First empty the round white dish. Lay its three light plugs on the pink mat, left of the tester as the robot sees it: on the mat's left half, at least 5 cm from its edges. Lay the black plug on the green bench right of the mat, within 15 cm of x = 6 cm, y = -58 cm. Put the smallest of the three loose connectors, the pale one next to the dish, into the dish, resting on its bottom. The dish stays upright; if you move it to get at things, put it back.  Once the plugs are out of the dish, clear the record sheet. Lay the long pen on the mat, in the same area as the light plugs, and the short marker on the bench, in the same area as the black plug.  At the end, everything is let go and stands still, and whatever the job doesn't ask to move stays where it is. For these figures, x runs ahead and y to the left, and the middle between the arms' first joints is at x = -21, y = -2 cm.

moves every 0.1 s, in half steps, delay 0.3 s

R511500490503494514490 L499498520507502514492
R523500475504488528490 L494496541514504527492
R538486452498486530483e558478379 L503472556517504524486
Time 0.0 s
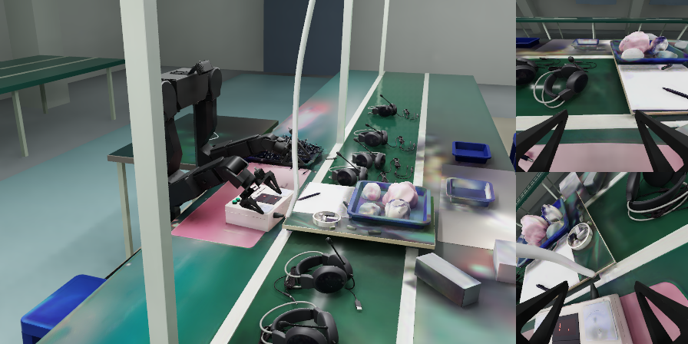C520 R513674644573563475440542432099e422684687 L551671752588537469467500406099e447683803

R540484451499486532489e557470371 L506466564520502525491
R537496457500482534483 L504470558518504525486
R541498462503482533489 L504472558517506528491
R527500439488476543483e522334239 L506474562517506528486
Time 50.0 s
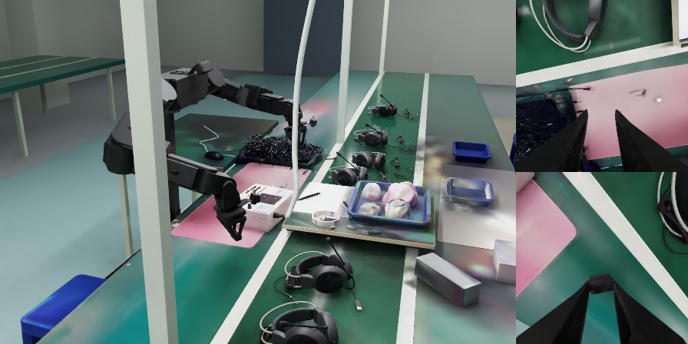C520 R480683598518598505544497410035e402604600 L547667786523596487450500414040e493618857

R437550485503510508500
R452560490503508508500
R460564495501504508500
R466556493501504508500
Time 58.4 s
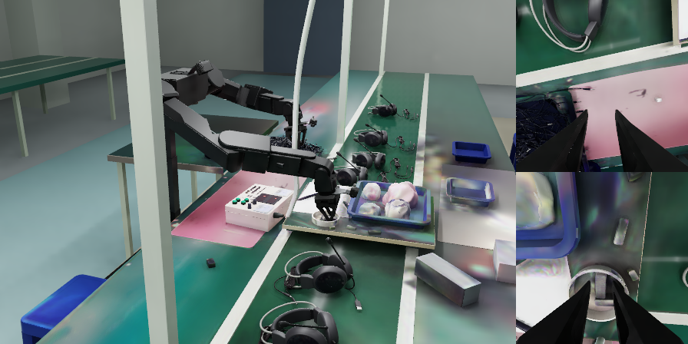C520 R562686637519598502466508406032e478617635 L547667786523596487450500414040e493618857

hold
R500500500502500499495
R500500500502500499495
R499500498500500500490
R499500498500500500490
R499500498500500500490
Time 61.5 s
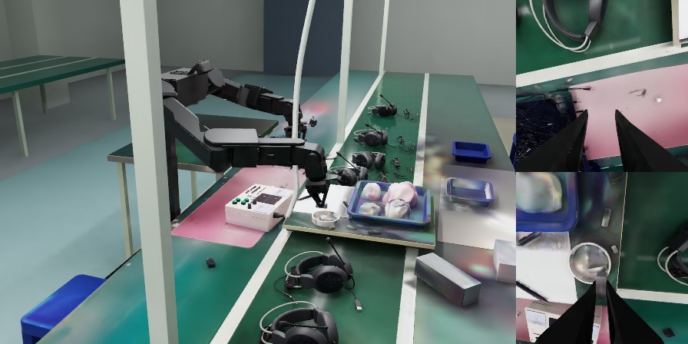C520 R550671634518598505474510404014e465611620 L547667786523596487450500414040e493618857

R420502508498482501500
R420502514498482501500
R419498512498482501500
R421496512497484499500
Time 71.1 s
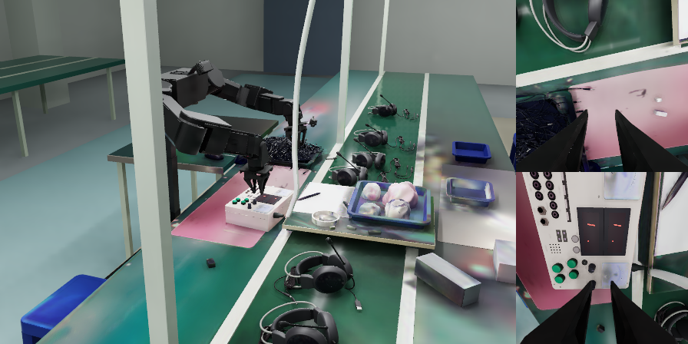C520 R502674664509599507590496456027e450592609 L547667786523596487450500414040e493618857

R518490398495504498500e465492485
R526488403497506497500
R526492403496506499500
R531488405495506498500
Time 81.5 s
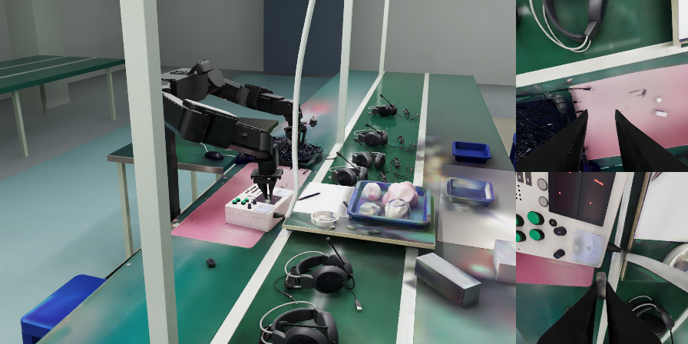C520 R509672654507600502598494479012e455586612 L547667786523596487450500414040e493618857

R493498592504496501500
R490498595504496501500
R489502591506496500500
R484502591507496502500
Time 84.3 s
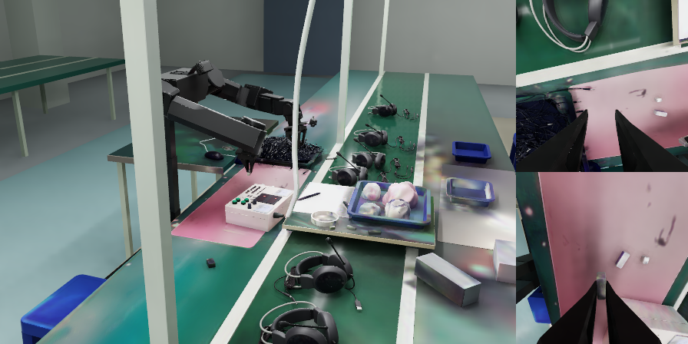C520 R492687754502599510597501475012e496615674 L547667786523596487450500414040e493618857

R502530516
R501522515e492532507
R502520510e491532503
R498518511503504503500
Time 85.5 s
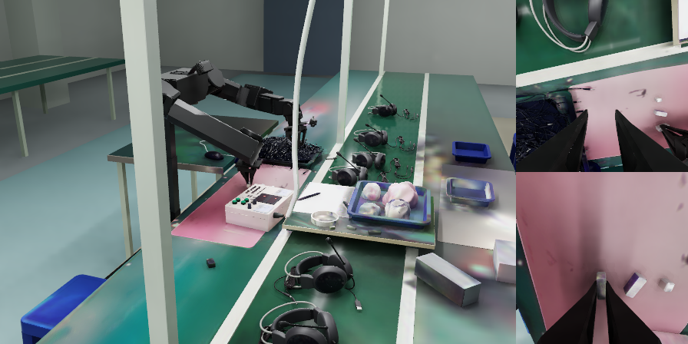C520 R491701757502600509597500475012e494626679 L547667786523596487450500414040e493618857

R513498500
R513498500
R508498499
R504500499
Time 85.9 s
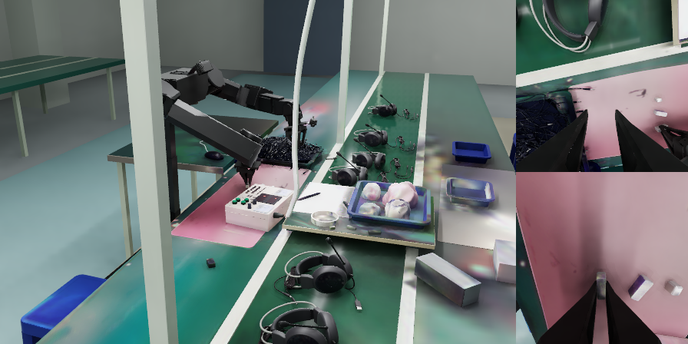C520 R491701757502600510597500475012e493627679 L547667786523596487450500414040e493618857

hold
hold
hold
R501500497500502500515
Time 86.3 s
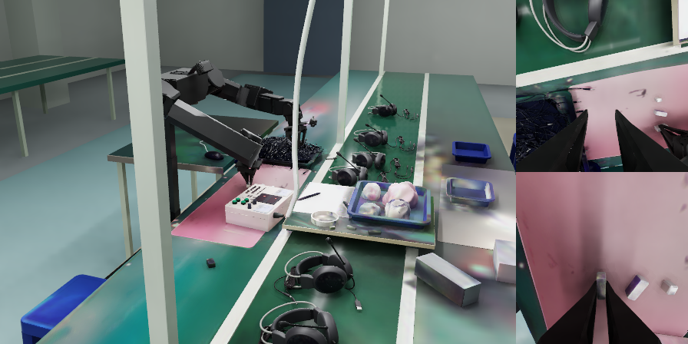C520 R492701757503599510597500474012e493627679 L547667786523596487450500414040e493618857

R501500497500500500515
R499502498501500502511
hold
hold
hold
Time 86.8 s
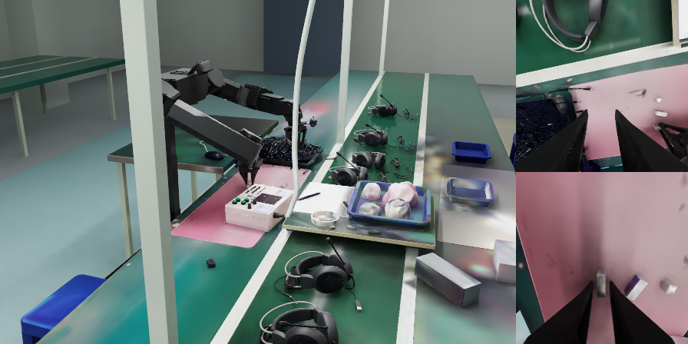C520 R492701757502599510597500474026e493627678 L547667786523596487450500414040e493618857

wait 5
R500458500
R501416497
R527396486499494492500
R550400469498490488500
R561440452496490489500
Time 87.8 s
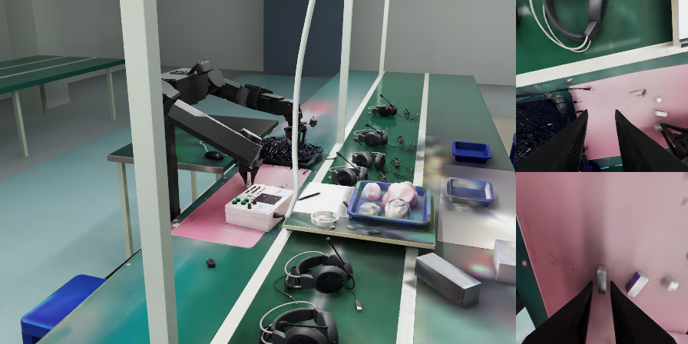C520 R491695756499600509596503472026e494624676 L547667786523596487450500414040e493618857

R564470447493492488500
R560486448492494490500e507440478
R567488450492494490500e506438483
R572488440487494488500
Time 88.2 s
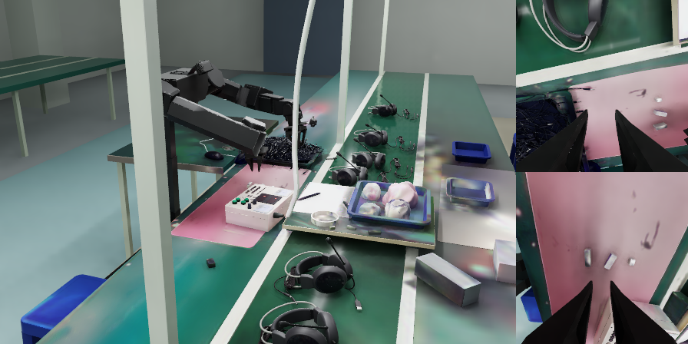C520 R500683749505600507598497479026e496612671 L547667786523596487450500414040e493618857

R568494441488498490500
R566494442488496490500
R570492442489494487500
R572490442489494487500
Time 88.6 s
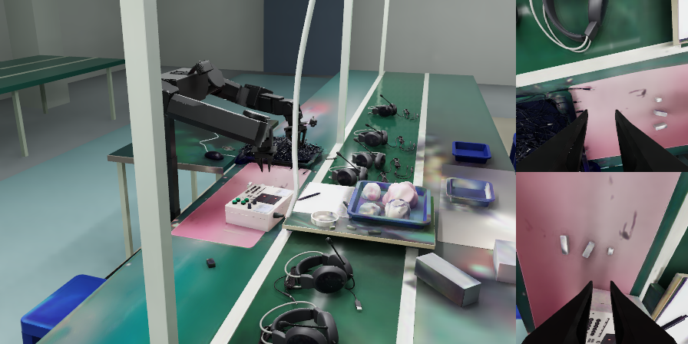C520 R511681740509600504598492484026e496604666 L547667786523596487450500414040e493618857

R571490438488496490500
R572490440487496488500
R572488440489496487500
R570488440490494489500
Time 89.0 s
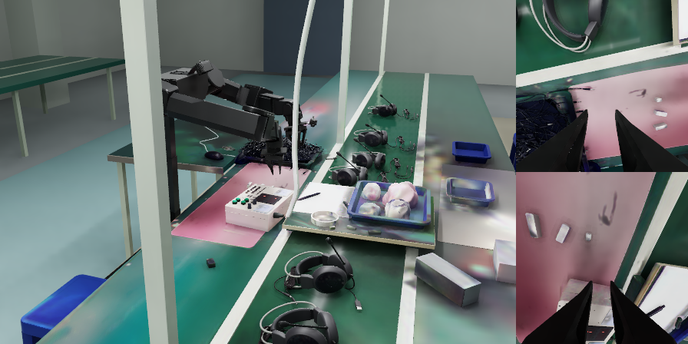C520 R522680732513599500599487490026e496599663 L547667786523596487450500414040e493618857

R571488438487494488500e497484491
R573488437485496488500e497488492
R569486445490498491500
R573484448491496488500
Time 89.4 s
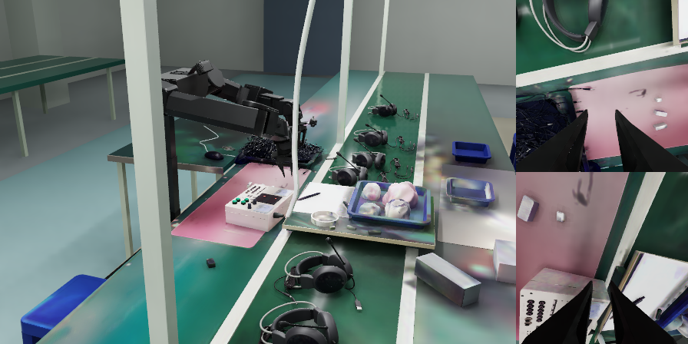C520 R534679722519598495598481498026e496595662 L547667786523596487450500414040e493618857

R572480446490496489500
R572478442488496490500
R571482444488494490500
R568482447488494490500e505490515
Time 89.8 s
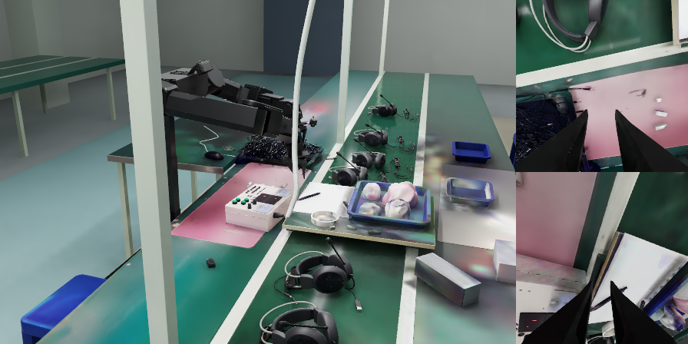C520 R545678712523597492597477502026e496594661 L547667786523596487450500414040e493618857

R568480452485494488500e505494519
R566480465490494489500
R563482473490492491500
R561482469488490491500
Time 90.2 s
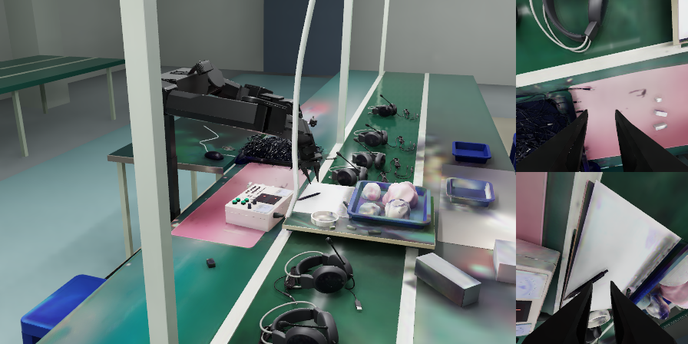C520 R558677698528595486596472507026e496592662 L547667786523596487450500414040e493618857

R563478458486490490500
R564474453485492488500
R547478447483492489500
R524486449484492491500
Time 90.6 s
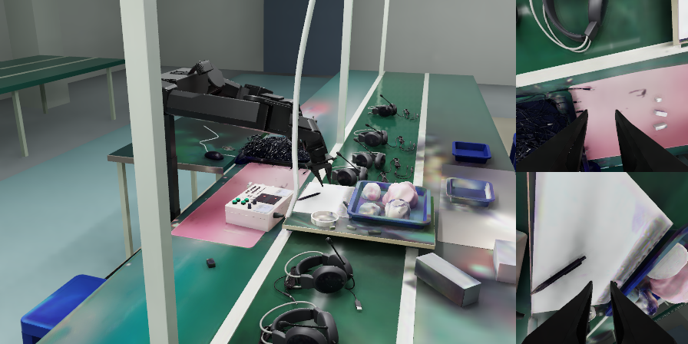C520 R568676690533593485594469514026e497591665 L547667786523596487450500414040e493618857

R511490455486492492500e494500477
R508488463490494495500e493502475
R505504479
R506520493
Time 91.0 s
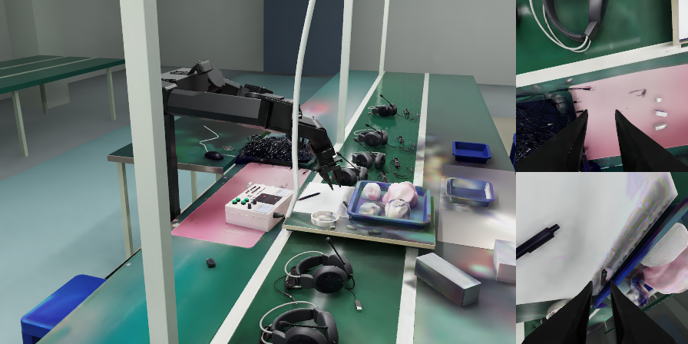C520 R574675680539589477591466523026e497591667 L547667786523596487450500414040e493618857

R505520502
R507514502
R511512507495496498500
R510516511495494498500
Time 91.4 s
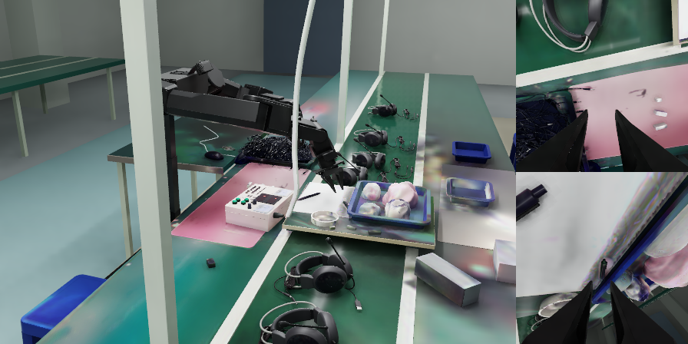C520 R574677675539590478592466521026e497592664 L547667786523596487450500414040e493618857

R507518519496494499500
R509516518496494499500
R510514516496494499500
R508510516496496499500e504516518
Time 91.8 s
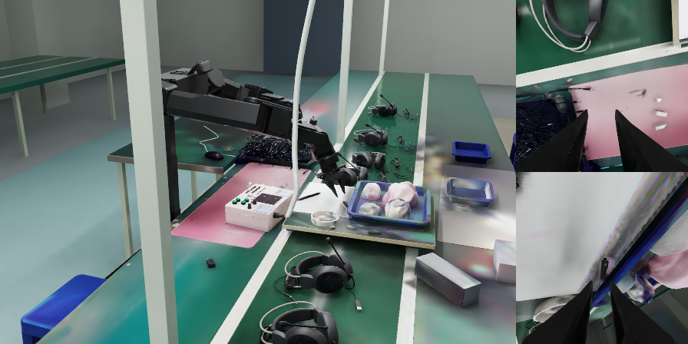C520 R575679673539589478591465520026e497594665 L547667786523596487450500414040e493618857

R506504517496496499500e502512512
R504500528
R505496526
R506494523
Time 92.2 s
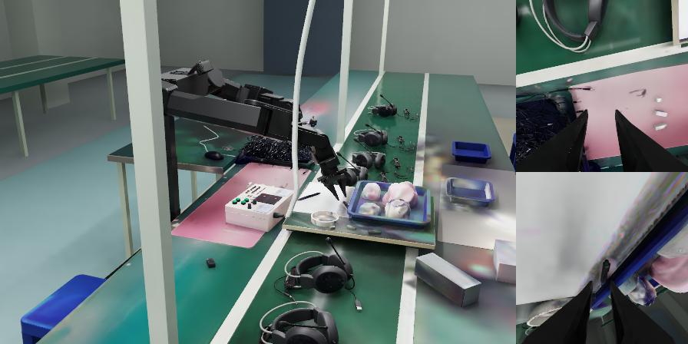C520 R576682672539589477591465521026e497596667 L547667786523596487450500414040e493618857

R506494523
R506494521
R504496511
R503496503
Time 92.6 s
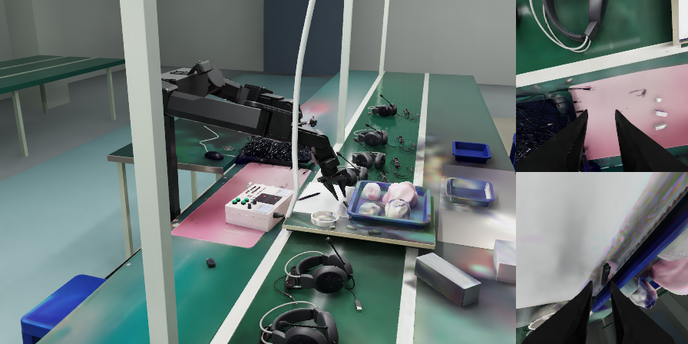C520 R577682674540589477591465522026e497597667 L547667786523596487450500414040e493618857

R502496499
hold
hold
R507506495499496498500
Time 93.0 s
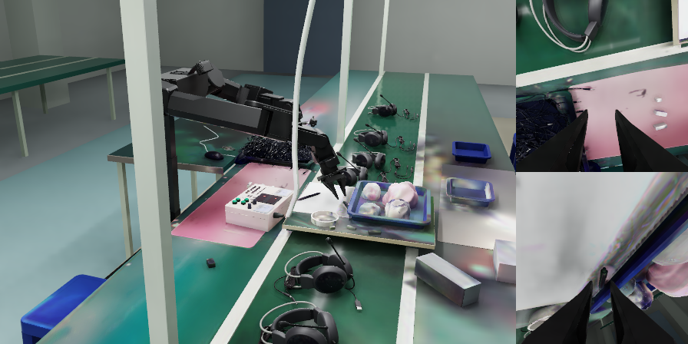C520 R577681675540589477591465523026e498597669 L547667786523596487450500414040e493618857

R512512491499494498500
R509510490
R505518492
R502524495
R500528494
R500524494
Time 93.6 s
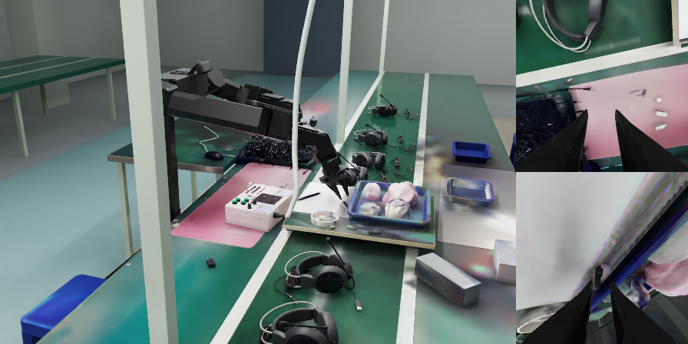C520 R580681674542588478590463525026e498598671 L547667786523596487450500414040e493618857

R503522490
R503522490e500524513
R500518494e499520503
R494516507507504502500
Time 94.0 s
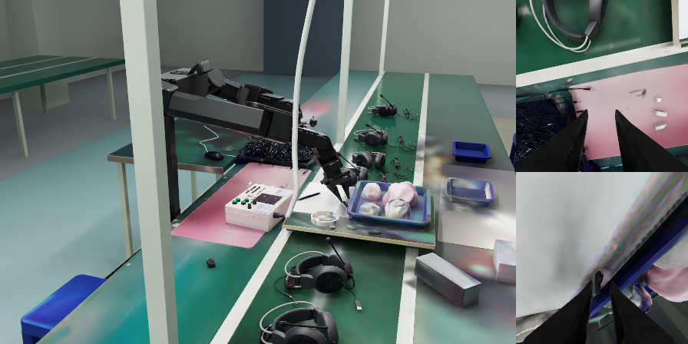C520 R581684674542588479590464525026e499600674 L547667786523596487450500414040e493618857

R496508506
R496506501
R496506501
R496506499
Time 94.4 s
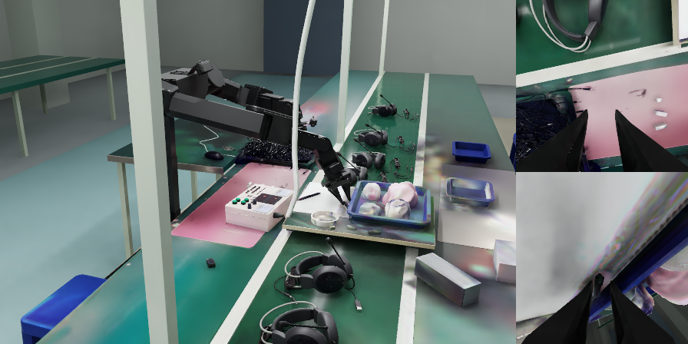C520 R581686673542588477590464525026e499603675 L547667786523596487450500414040e493618857

R496506499
R497506497
R496506501
R497504499
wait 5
R498502501500500500495
R498502501500500500495
R498504501501498502490
R499502498500500500490
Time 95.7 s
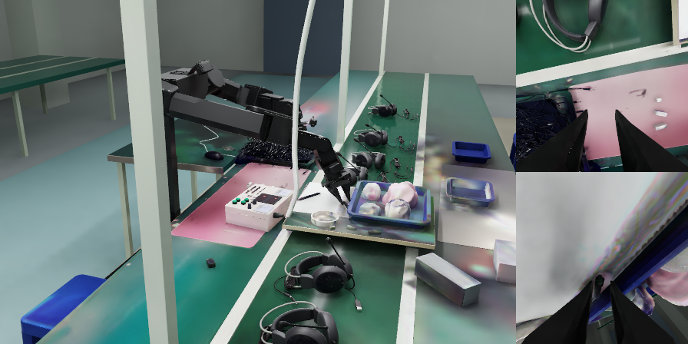C520 R581686673542588477590464525025e499603675 L547667786523596487450500414040e493618857

R502500493497502499491
R501498496500500500493
R501498496500500500494
R502498495500500500495
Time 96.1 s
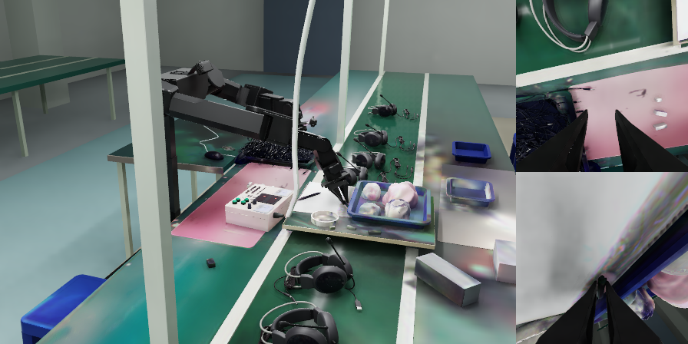C520 R581687674542588478590464526011e499603675 L547667786523596487450500414040e493618857

R502496495500500500495
R501498497497500499495
R501498497497500499505
hold
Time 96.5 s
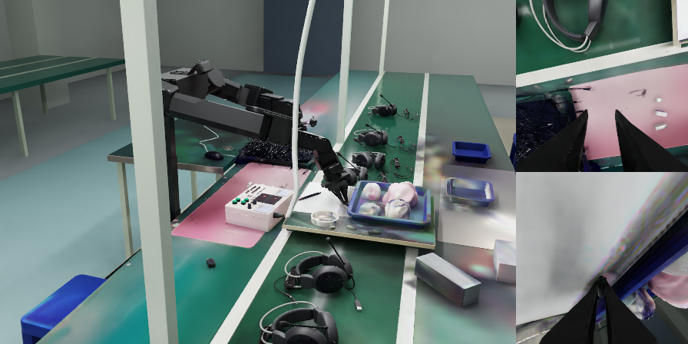C520 R581687674541589479590464525010e499603675 L547667786523596487450500414040e493618857

hold
hold
R494494502
R487490505
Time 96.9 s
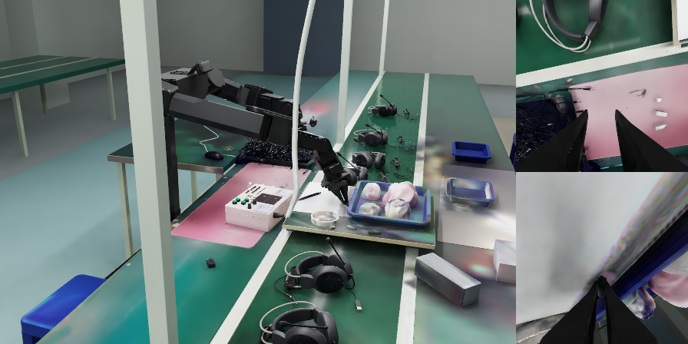C520 R581687673542588478590464525010e498603674 L547667786523596487450500414040e493618857

R477486508
R474488510
R481486513
R480474516
R476460517
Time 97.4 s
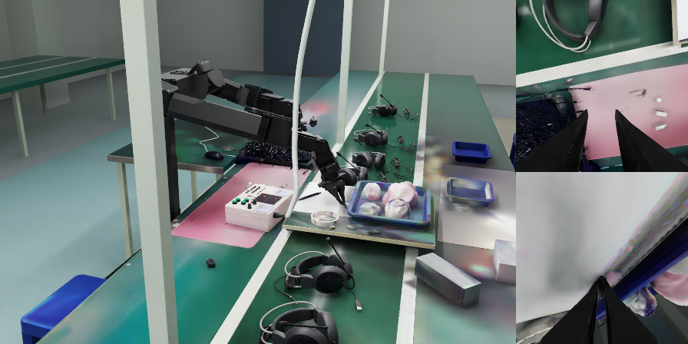C520 R576687674541588476590465525010e497602668 L547667786523596487450500414040e493618857

R490462508
R504470501
R506482500
R506484500
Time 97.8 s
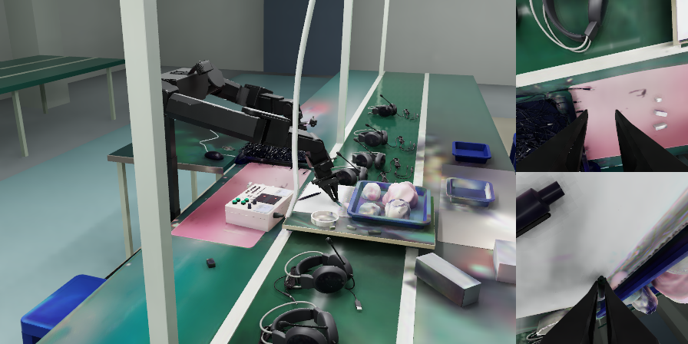C520 R572684676541589477590465526010e495601661 L547667786523596487450500414040e493618857

R506484498
R508484497
R506486498
R504492494
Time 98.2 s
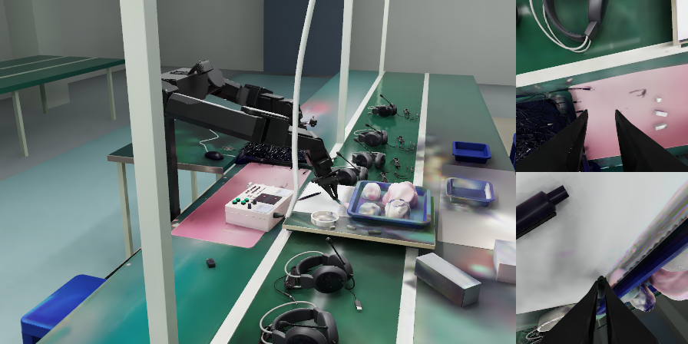C520 R572683677541589478590465526010e495600660 L547667786523596487450500414040e493618857

R501498496
R501500496
hold
hold
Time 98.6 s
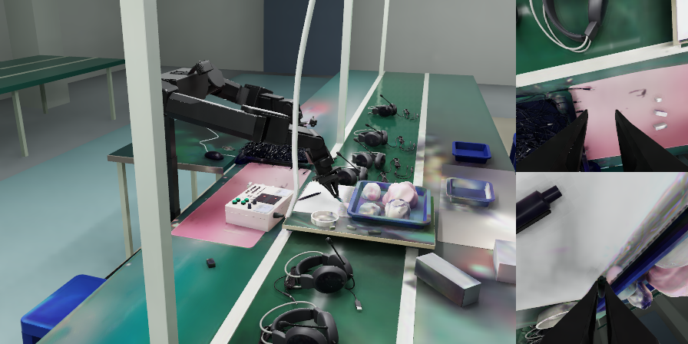C520 R573682677542588478590464526010e495599660 L547667786523596487450500414040e493618857

hold
R481474518503506501500
R462450535506510504500
R450452550511508502500
R445472552511512502500
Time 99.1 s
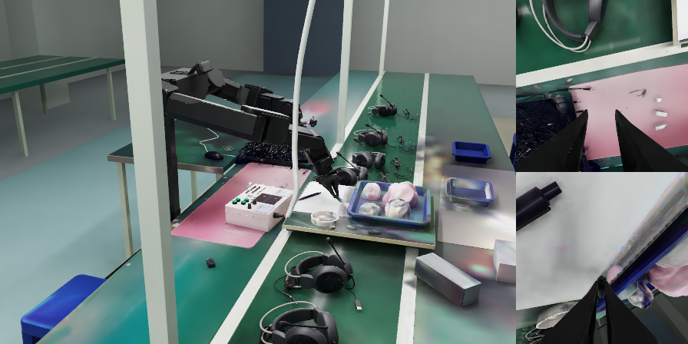C520 R571681676539589476591465522010e494599658 L547667786523596487450500414040e493618857

R435494549511512507500
R428506531511512507500
R417514511512514509500
R416514497512514509500e460536438
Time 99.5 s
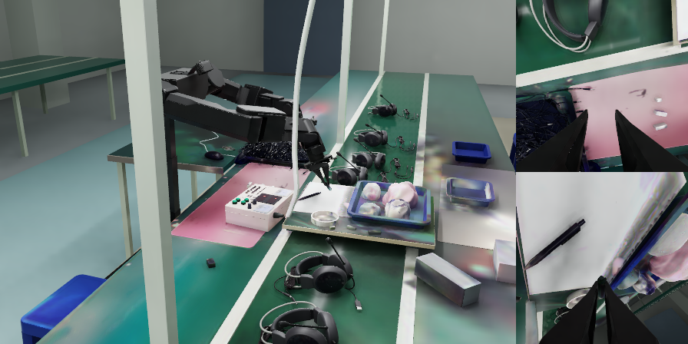C520 R561671684535591477594466509010e490599649 L547667786523596487450500414040e493618857

R421510488509514507500e459528440
R422510490512514509500
R424510483509514507500
R425512474509514507500
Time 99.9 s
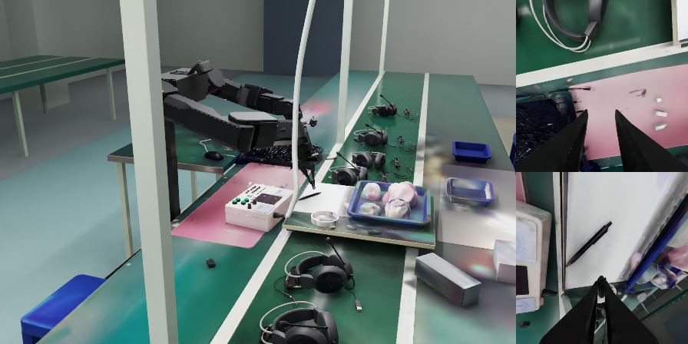C520 R547671682528593478595470494010e484602638 L547667786523596487450500414040e493618857

R424514472507514508500e459488453
R426512472507514508500e463476456
R427510463501510508500
R432504461503514508500
